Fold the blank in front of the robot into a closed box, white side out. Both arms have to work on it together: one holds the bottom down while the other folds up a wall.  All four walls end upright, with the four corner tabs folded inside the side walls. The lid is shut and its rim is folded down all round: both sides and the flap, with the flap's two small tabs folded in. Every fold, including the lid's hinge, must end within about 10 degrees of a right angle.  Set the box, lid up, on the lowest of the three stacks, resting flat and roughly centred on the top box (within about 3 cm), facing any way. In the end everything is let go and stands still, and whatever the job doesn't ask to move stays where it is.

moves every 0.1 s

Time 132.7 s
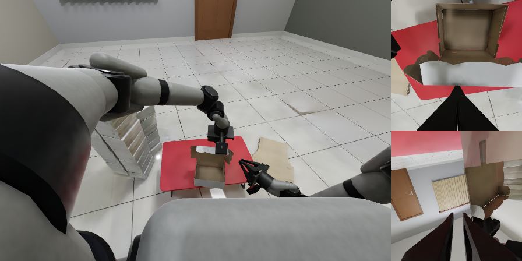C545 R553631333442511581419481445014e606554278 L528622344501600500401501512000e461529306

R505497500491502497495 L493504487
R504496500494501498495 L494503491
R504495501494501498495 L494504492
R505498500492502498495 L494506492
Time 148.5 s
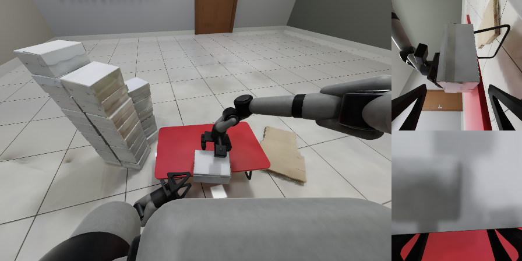C545 R518630338486597479401486504078e583539302 L495625308584500554500600500089e458604208

R500501496 Le508503501
R501501498 Le508503501
R501501498 Le508503501
Le508503501
Le508503501
Le508503501
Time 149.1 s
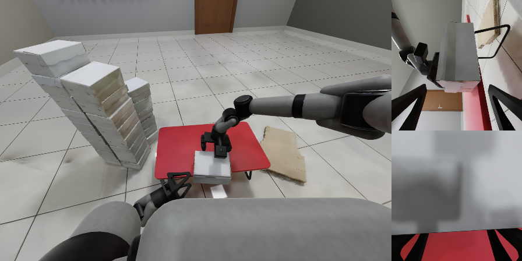C545 R518630337486597479401486503078e583539301 L495625308584500554500600500089e458604208

Le508503501
Le508503501
Le508503501
Le508503501
R500496502 L502501501500500501500
R500490505 L504501503
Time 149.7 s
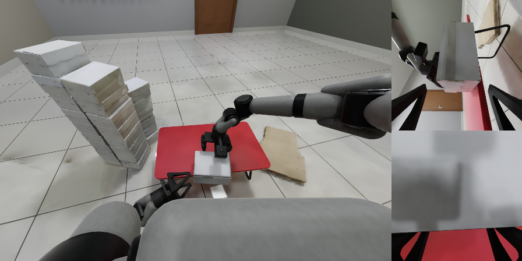C545 R518629337486597480401486503078e583538301 L495625308584500554500600500089e458604208

R500486506 L506501504499501502500
R501485507 L506502506
R500484508 L507499506499501502500e508506505
R500488508 L506499504e509505504
